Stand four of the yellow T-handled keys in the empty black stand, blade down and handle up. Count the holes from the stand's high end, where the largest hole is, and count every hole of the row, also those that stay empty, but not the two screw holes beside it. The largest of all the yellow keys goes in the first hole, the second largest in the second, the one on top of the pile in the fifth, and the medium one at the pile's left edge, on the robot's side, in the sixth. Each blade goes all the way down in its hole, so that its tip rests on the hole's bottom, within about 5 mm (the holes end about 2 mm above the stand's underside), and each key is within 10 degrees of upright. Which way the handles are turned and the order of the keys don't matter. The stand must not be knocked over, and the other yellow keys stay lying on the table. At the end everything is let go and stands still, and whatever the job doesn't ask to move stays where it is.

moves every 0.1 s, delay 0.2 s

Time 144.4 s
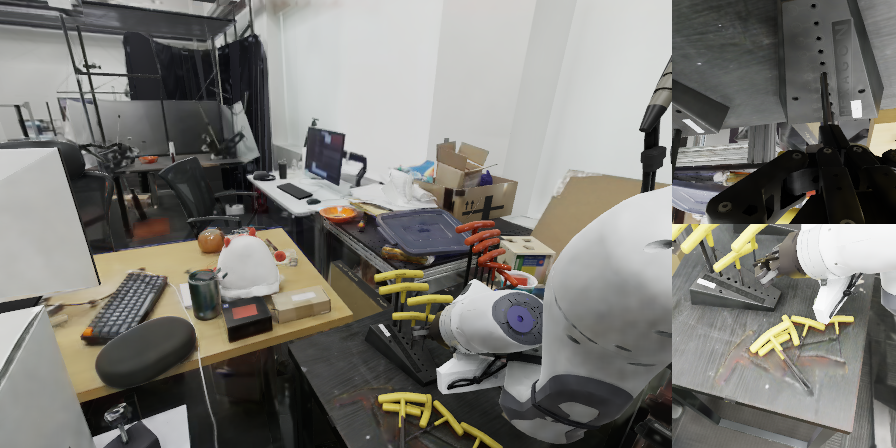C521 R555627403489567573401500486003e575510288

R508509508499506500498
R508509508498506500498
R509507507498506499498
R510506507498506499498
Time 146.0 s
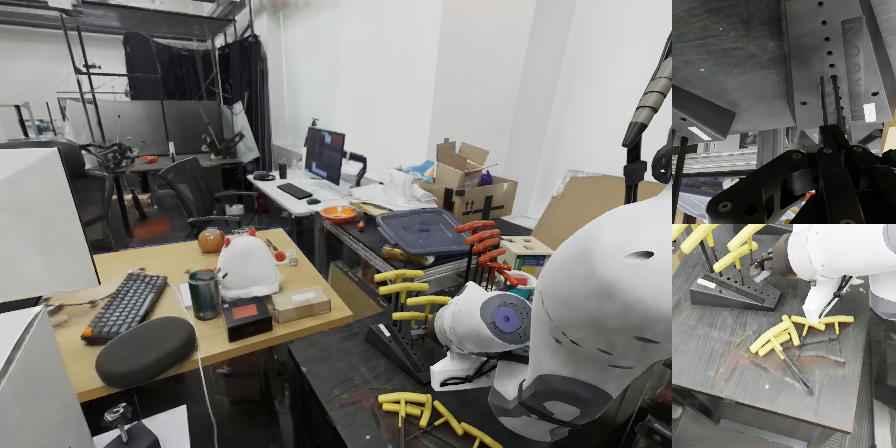C521 R556630407493568573400499491003e575512290

hold
hold
hold
hold
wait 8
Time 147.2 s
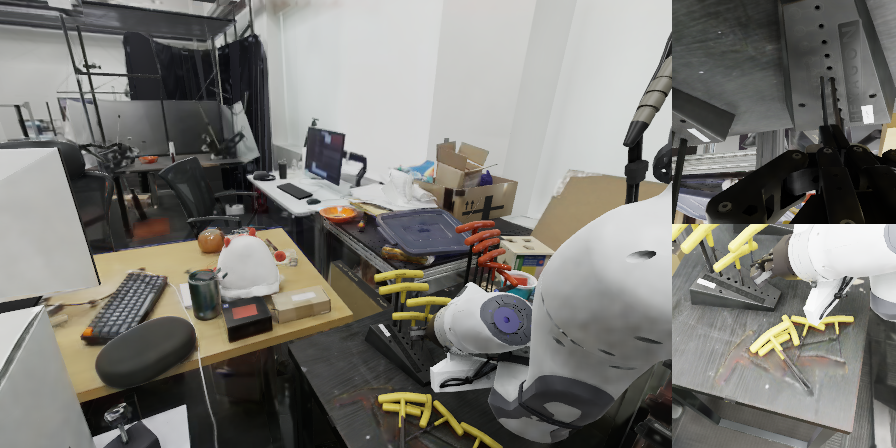C521 R556630406493568573400499491003e575512290

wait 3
R498502502
R498503503
R496505504
R495506505
R494508506
R494509507
R494511508
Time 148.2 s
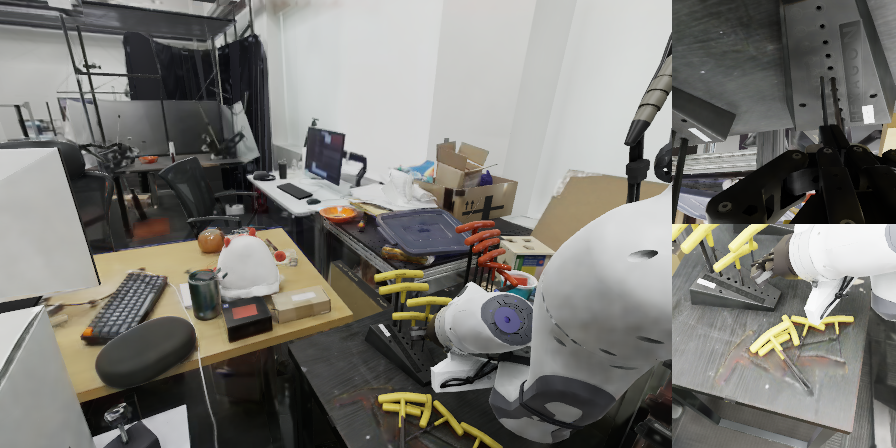C521 R556630406493568573400499491003e575512289

R494512510
R494513510
R495513511
R495513510
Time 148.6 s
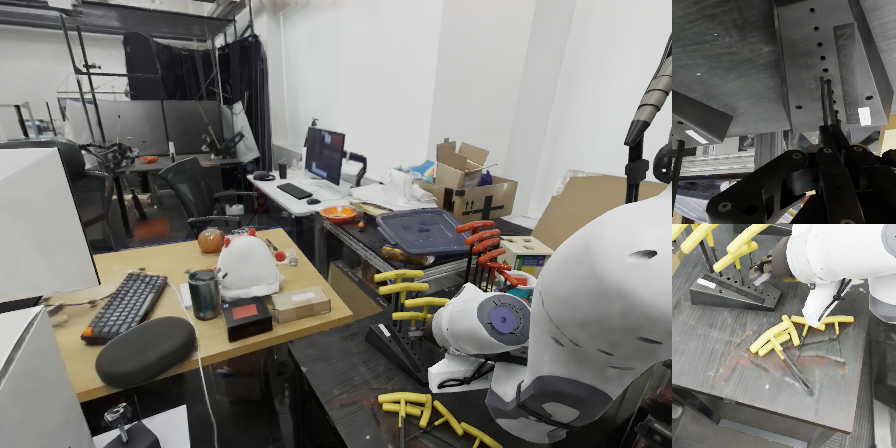C521 R554631406493568573400499491003e575512290

R495512510
R495512510
R495512510
R496512510
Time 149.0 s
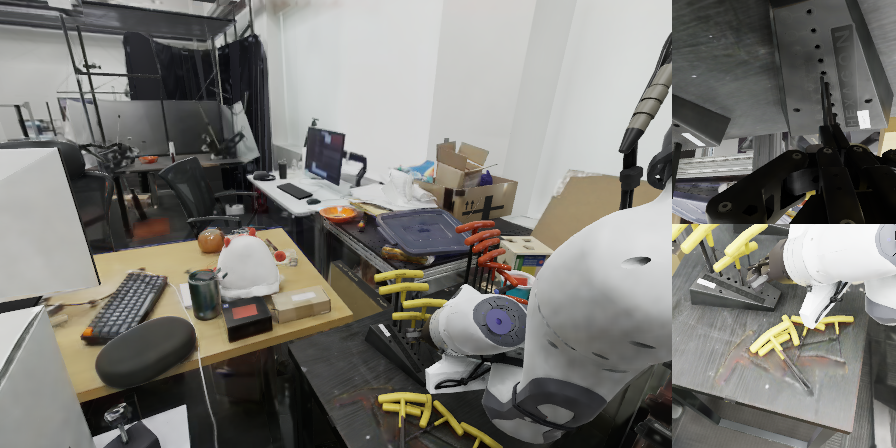C521 R554632407493568573400499491003e575514290

R496512509
R497512509
R497512508
R497511508
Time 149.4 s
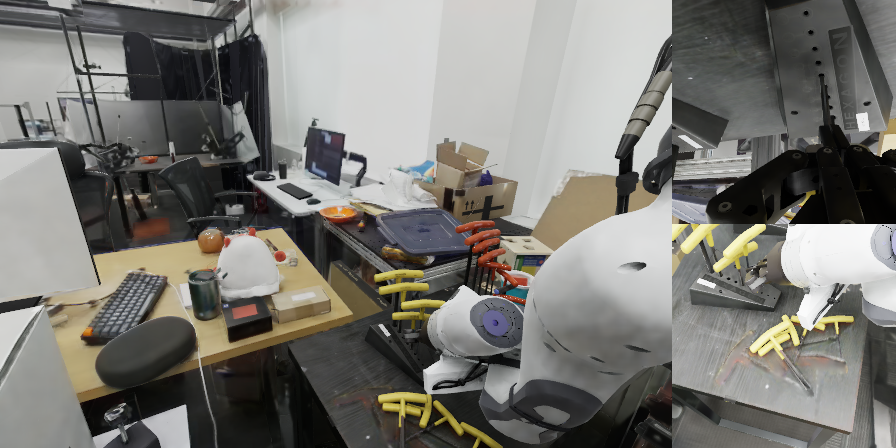C521 R553633407493568573400499491003e575515291

R498510508
R498509507
R498509507
R498508507
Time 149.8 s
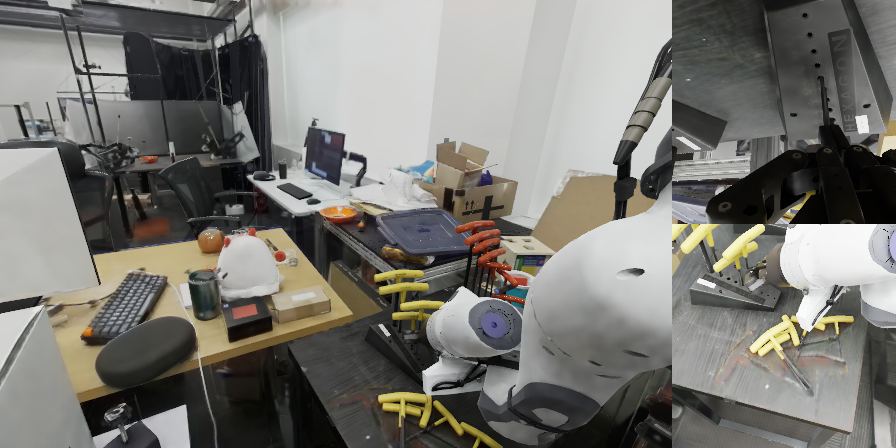C521 R553634408493568573400500490003e575516291

R498507507
R499507505
R499507504
R500507503
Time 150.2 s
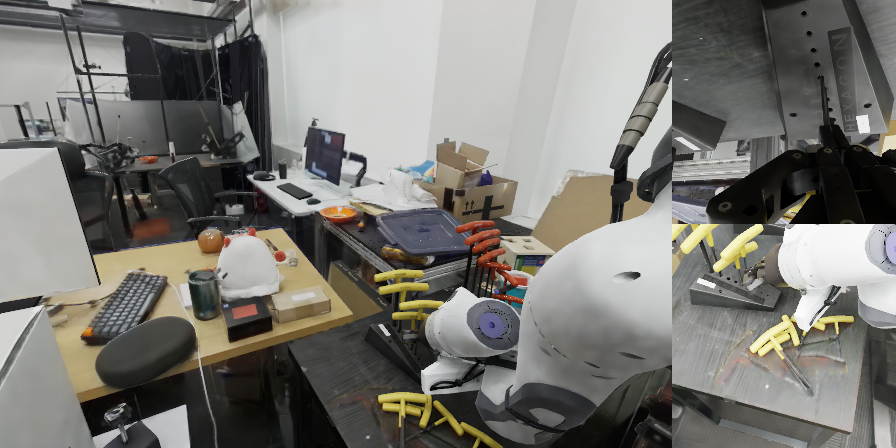C521 R552635409493568573400499491003e575517291

R500507502
R500507502
R500504501
R500500500
R501500501
hold
R501501501
R502502502
R502503502
R502504502
R502505502
R502506502
R502506502
R502506502
R502506502
R502506502
R501506501
R501504500
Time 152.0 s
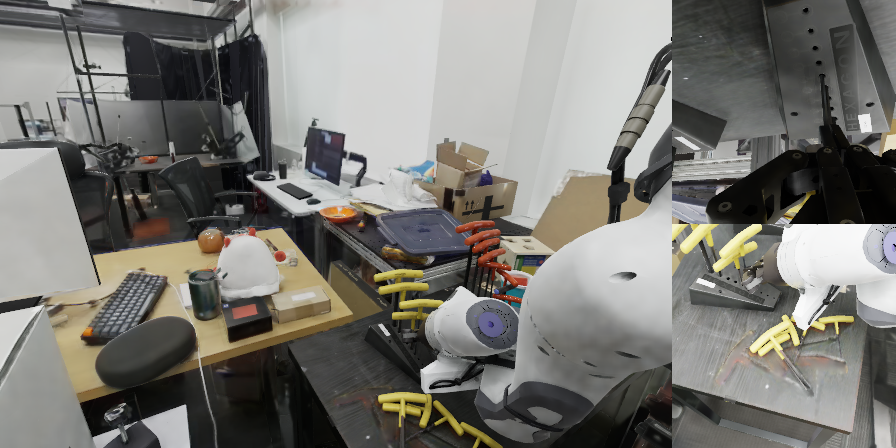C521 R553635409493568573400499491003e575517292

hold
R500498499
R500497499
R500497499
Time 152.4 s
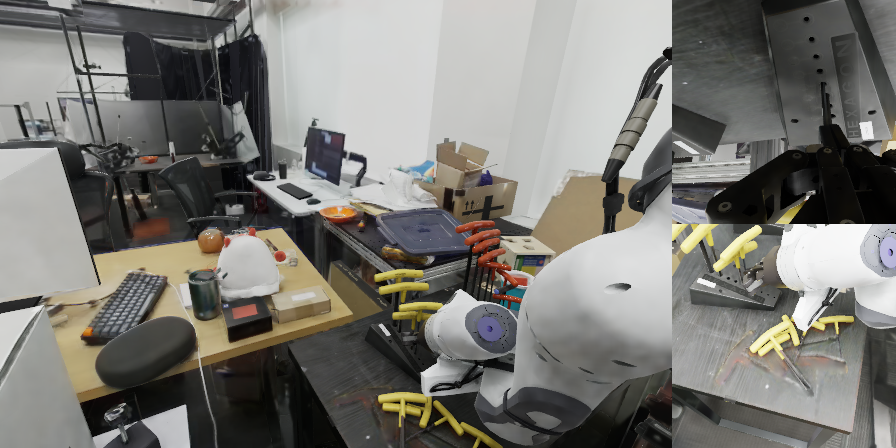C521 R553637410493568573400500490003e575519292

R500497499
R500497499
R500497499
R500497499
R500497499
R500497499
R500497499
R500498499
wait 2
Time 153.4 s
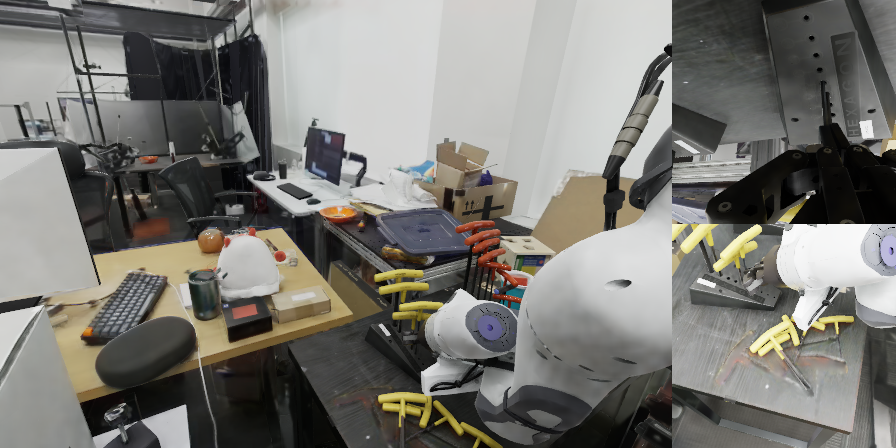C521 R553636410493568573400500490003e575519292

hold
R499503500
R499506500
R498509499
R498512499
R498512499
R498515499
R497518499
R497517499
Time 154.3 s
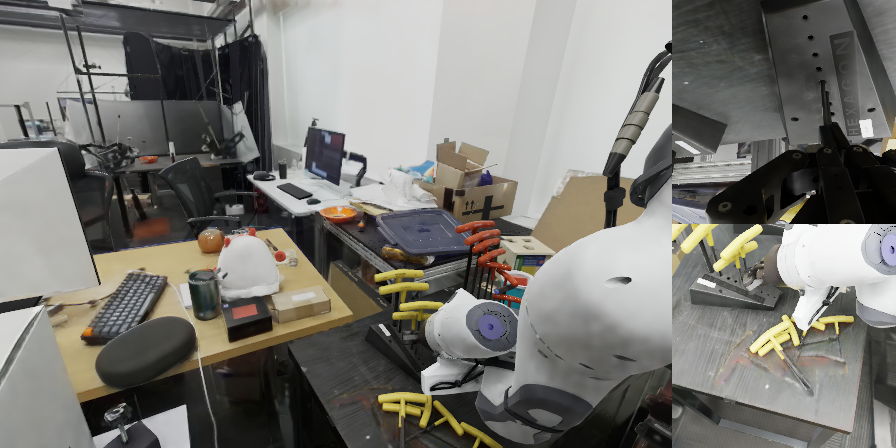C521 R553636409493568573400499491003e575518292

R497515500
R497513500
R497511500
R498510500
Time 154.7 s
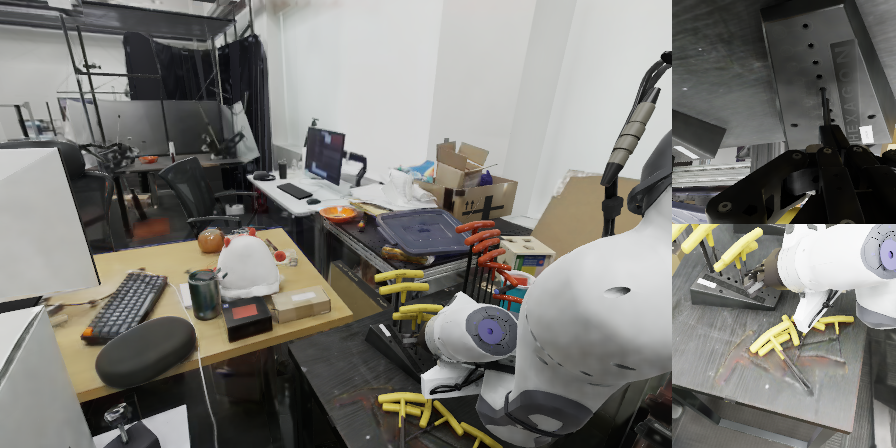C521 R553638409493568573400499491003e575520292

R498510500
R498509500
R498506501
R498503501
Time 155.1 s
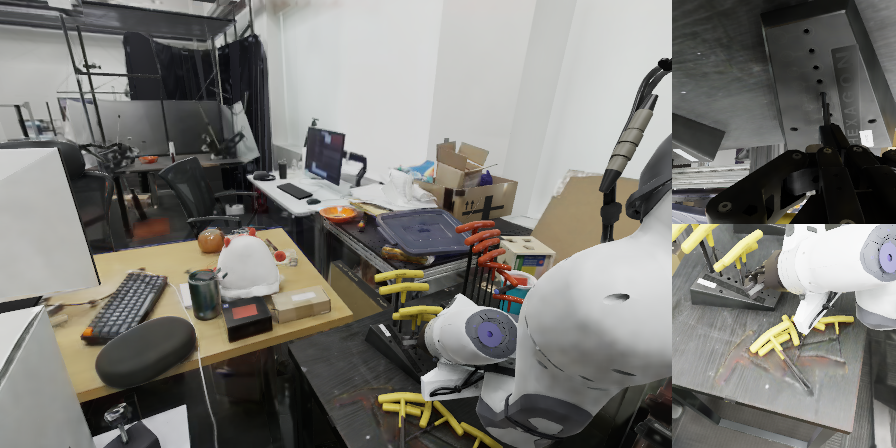C521 R553640409492568573400500490003e575521292

hold
hold
hold
hold
